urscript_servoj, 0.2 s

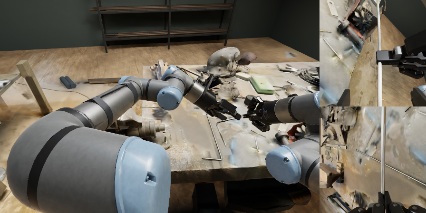R joints -80 -66 -136 -24 89 91, 466 -371 247, 70 9 -71, -70 -10 -70, 6. L joints -115 -120 -76 -77 30 39, 461 -312 242, -40 -77 -50, -70 -10 71, 88. Camera 5 60 712, 77 -13 -62, -17 -99 0
servoj([-1.3951, -1.1438, -2.3753, -0.4121, 1.5463, 1.5893]) # right
rq_move(238) # right
servoj([-2.0134, -2.0990, -1.3287, -1.3406, 0.5304, 0.6726]) # left
rq_move(0) # left

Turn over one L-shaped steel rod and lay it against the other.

rq_move(255) # right
rq_move(116) # left
